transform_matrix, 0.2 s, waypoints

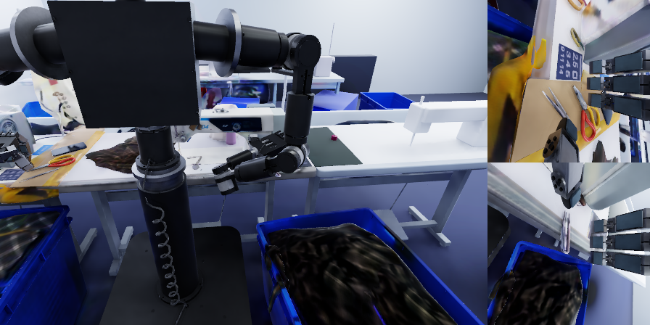R 205 -426 51, 24 -9 -97, 22 97 -4, 51, tips -111 -61 134, -115 -119 134, -91 -139 135, -66 -157 128. L 252 620 63, 23 -2 -97, 73 66 16, 48, tips -111 63 133, -113 118 134, -88 136 133, -66 157 126. Camera -812 -185 621, 87 -10 -49, -11 -99 0
right matrix: -0.945 0.225 0.238 0.205 0.207 0.974 -0.095 -0.426 -0.253 -0.040 -0.967 0.051; gripper: 0.051; thumb: -0.111 -0.061 0.134; index: -0.115 -0.119 0.134; middle: -0.091 -0.139 0.135; ring: -0.066 -0.157 0.128
left matrix: -0.641 0.731 0.234 0.252 0.748 0.663 -0.025 0.620 -0.173 0.159 -0.972 0.063; gripper: 0.048; thumb: -0.111 0.063 0.133; index: -0.113 0.118 0.134; middle: -0.088 0.136 0.133; ring: -0.066 0.157 0.126

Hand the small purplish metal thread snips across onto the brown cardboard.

right matrix: -0.919 -0.204 0.336 0.171 -0.217 0.976 -0.002 -0.434 -0.328 -0.075 -0.942 0.029; gripper: 0.050; index: -0.115 -0.120 0.135; ring: -0.067 -0.157 0.128
left matrix: -0.642 0.732 0.225 0.252 0.748 0.664 -0.025 0.620 -0.168 0.152 -0.974 0.061; gripper: 0.047
